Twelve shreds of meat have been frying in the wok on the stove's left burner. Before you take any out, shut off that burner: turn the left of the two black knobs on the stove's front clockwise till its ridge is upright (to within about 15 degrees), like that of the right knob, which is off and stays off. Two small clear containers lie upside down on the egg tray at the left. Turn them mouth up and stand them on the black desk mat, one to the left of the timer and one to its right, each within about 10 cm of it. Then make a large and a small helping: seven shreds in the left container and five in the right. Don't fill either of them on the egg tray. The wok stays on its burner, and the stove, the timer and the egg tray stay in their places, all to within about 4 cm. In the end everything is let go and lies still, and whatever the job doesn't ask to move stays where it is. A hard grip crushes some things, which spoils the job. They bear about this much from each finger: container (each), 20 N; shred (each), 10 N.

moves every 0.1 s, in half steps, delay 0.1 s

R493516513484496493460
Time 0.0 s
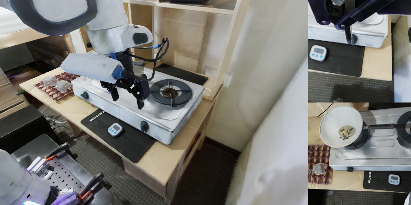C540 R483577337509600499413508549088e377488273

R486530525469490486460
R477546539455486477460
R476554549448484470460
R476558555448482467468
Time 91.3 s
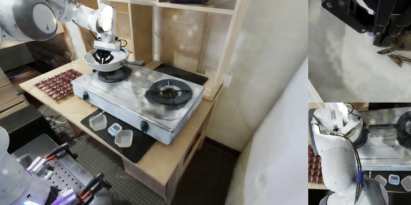C540 R417619474470595490408469475007e406525368

R513400501503500483500
R507390496504500479500
R499390493504500476500
R496408487502500479500
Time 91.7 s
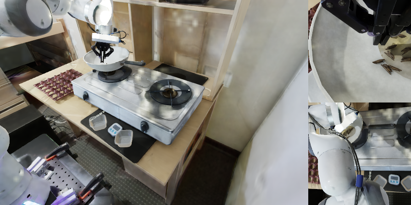C540 R419607477477597494406477474007e405521366

R494428483502500482500
R499454482499500487500
R502470482499500490500
R504484484497502494500
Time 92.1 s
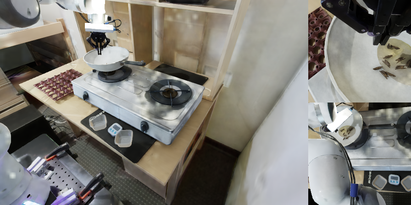C540 R418597477486599497405485473007e402515362

R503492486
R503494489
R500494489
R499492490
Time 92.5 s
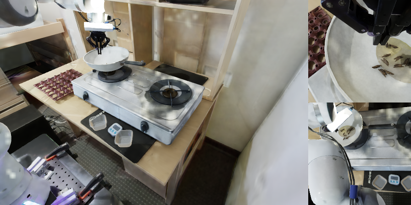C540 R419596476487599496405486473007e402514362

R497492492
R499492493
R497494494
R499496493
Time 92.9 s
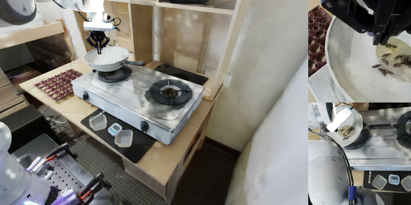C540 R419595475488599496404487474007e401514361

R500498494
hold
hold
hold
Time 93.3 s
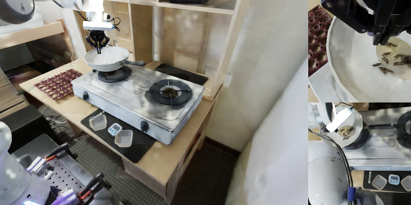C540 R419595475488599496404487474007e401513361

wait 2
R521498482501502499500
R543494463501506499500
R570488428501512496500
R587484406504518496500
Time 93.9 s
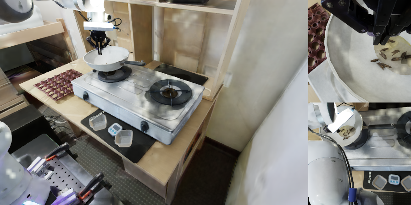C540 R422595472488599494404487476007e401511359

R587486383504522496500
R578488369506524494500
R564500357506524494500
R553510355506524494500
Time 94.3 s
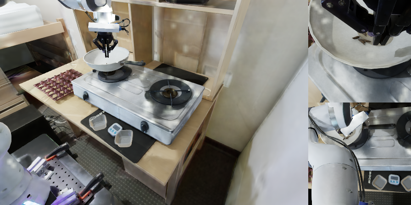C540 R436593456491599495401490487007e402501349

R543524353507522496500
R540532353507520496500
R537542356509516494500
R537546359509514494500
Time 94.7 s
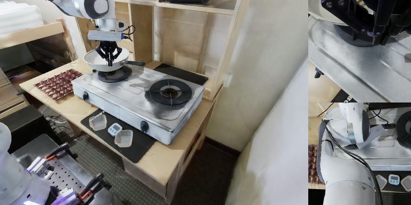C540 R444596434492600495400492498007e402492334

R536548363509514494500
R536548366509514494500
R537548367509512494500
R540548370509512494500
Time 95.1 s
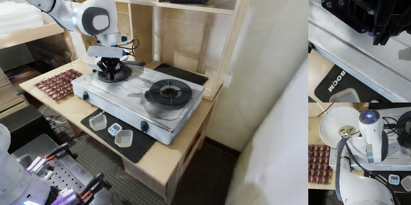C540 R450605413493600495400493505007e403487321

R542546372509512494500
R543546373509512494500
R544546374509510492500
R546546376509510492500
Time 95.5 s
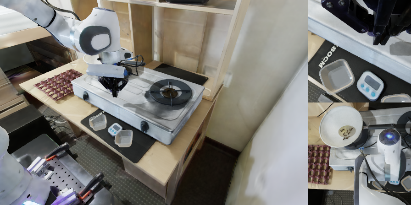C540 R456614392494600495401495512007e404485311

R544550386509510492500
R543556393510510493500
R540562413510508493500
R539566425509508492500
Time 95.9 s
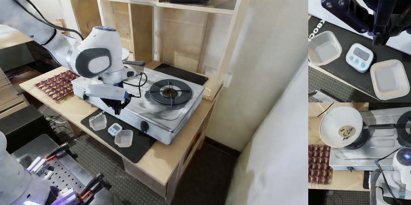C540 R460624373495600497402496519007e404484305

R537564444506506492500
R540564455504506490500
R541558468503504492500
R541552476504504493500
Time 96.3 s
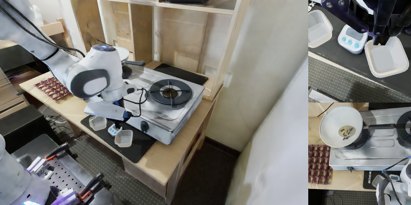C540 R462633362497600499403497524007e406484305

R538540487503502494500
R538528493503502494500
R535516499503500494500
R534508503503500494500
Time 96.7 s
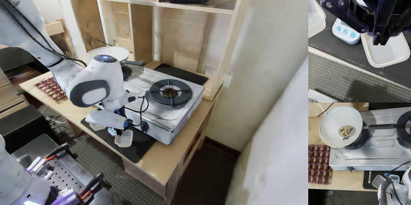C540 R463639359497600498403497526007e408485310

R534504506504500493500
R532500507504500493500
R532500507504500493500
R531500506503500494500
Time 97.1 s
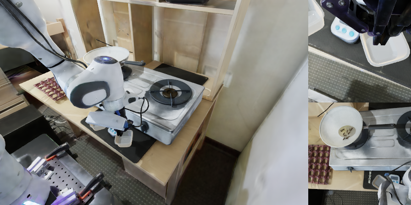C540 R463639359498600498403498526007e408485312

R527502504
R521502504
R514502506
R508500506
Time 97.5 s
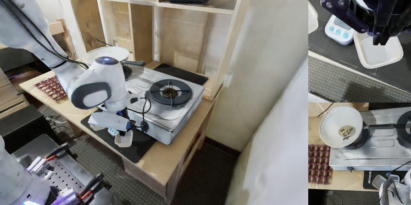C540 R466639359500600500403500526007e409486313

R501500504
hold
R496500501
hold
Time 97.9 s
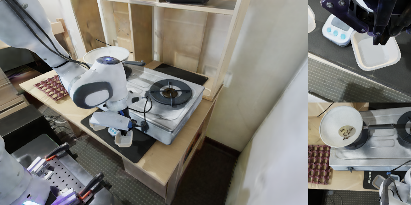C540 R467640359500600499403500525007e409486314

hold
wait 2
R497512500
R497526500
R499536499
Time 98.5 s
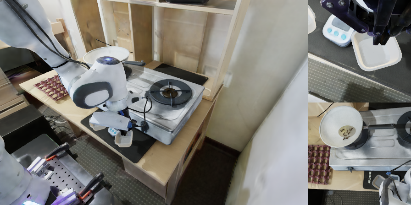C540 R467640360499600500403500526007e409486315

R501542499
R506536497
R507530499
R508518500
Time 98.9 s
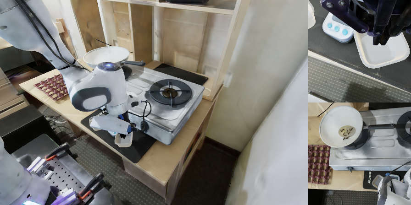C540 R466645359499600500403499526007e411488320

R510510501
R507504501501498499506
R507500501501498499506
R507498501
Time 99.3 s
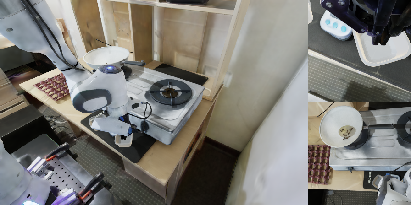C540 R466647359499600499403499526011e411489323

R506498503
R504470501
R500440497
R496396507500504500500
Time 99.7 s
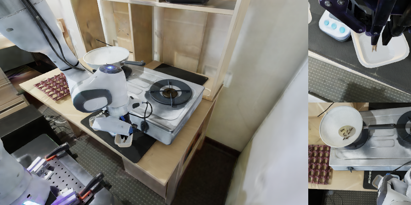C540 R468646359500600499403500525013e411488321

R482360518503510503500
R464344552504514504500
R453346575504518504500
R446368599503518503506
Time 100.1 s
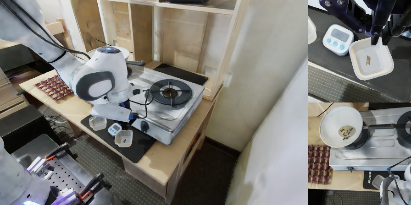C540 R469630364501600500404501527013e407485307

R443392613499518501506
R441418623496518501500
R444436628493518501500
R446446633494518503500
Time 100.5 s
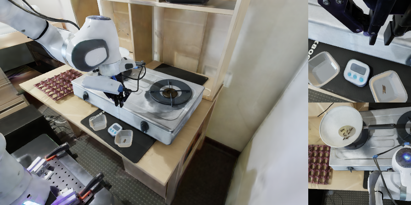C540 R461613382501600504406499533019e402483300

R450452637492518503500
R454456638492518503500
R455458640492518503500
R457458641492520503500
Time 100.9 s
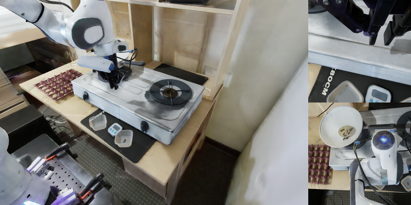C540 R454605400500600505408499538019e402484306

R457458641490520501500
R457460644490520501500
R457462647490520501500
R457470650490522501500
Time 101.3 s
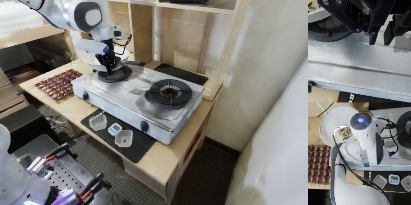C540 R447597424500600505411498545019e401486320

R457476650492522500500
R457488653492524500500
R455496654492524500500
R457506655492526500500
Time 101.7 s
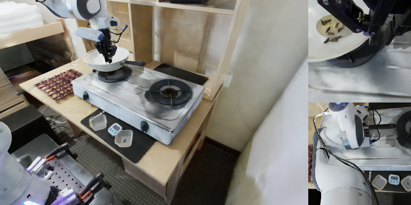C540 R439593446499600505415497552019e401492335

R457512658492526500500
R458518657493528499500
R457522655493526499500
R461536640492524497500
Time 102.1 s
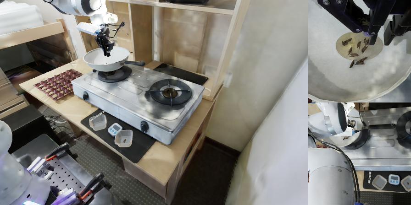C540 R432595468498600505420496560019e400504352

R465546627493522496500
R474560602493520496500
R478566581493518496500
R486564554494514497500
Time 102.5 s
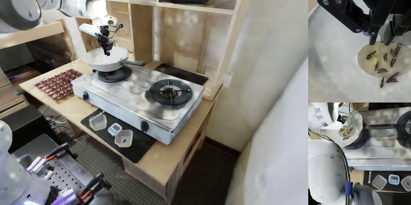C540 R427603485498600504425496566019e400520366

R491556537496512496500
R496540518496510496500
R499526510497508497500
R499510504497508497500
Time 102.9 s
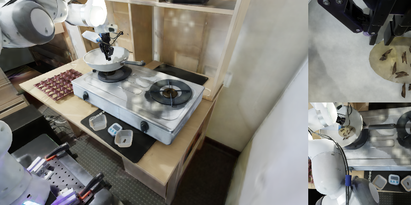C540 R426613491499600503427497568019e401531372

R500502503497508497500
R500498503499508499500
R499500501499508499500
R497500500497508497500
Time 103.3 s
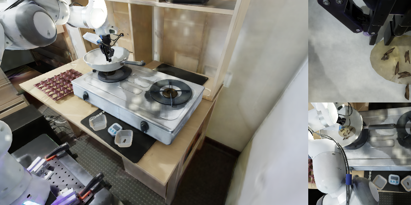C540 R426615491498600502427497568019e401533373

R497502500499506496500
R496500501499506496500
R496500501499506496500
R497498503499506496500
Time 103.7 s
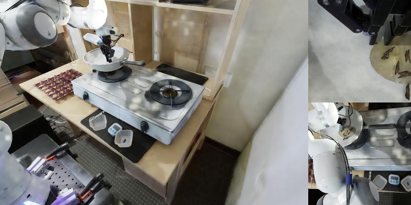C540 R426616491498600502427497568019e401533373

R497498503499506496500
R497498503500506497500
R497496503500506497500
R497496503500506497500
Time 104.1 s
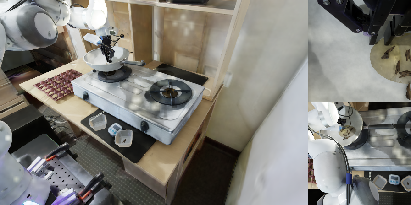C540 R426617491498600502428497569019e401534373

R497496503
hold
hold
R503500497
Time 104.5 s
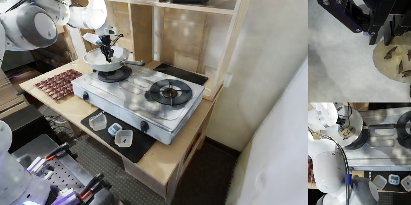C540 R425616492498600503429497571019e401534373

R504500496
R507500496
R504500496
R503500497
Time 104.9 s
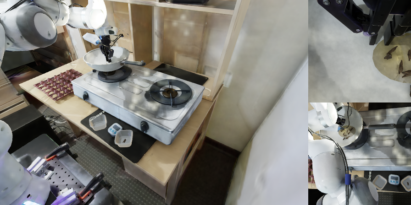C540 R425616492499600502429498571019e401534373

hold
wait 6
R493506490497500500500
R486512483494500500500
R480512477
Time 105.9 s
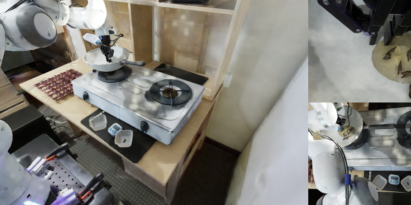C540 R425616491500600502429498571019e400534373

R476508473
R480500466497500500493
R485492462499502501493
R489486458500502500495
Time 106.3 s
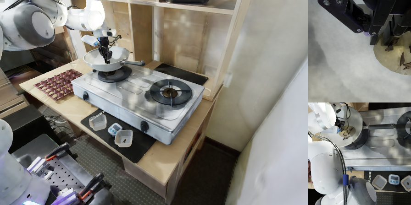C540 R423618489500600499428501570015e399533373

R493484456
R495484460
R495484466
R496488473
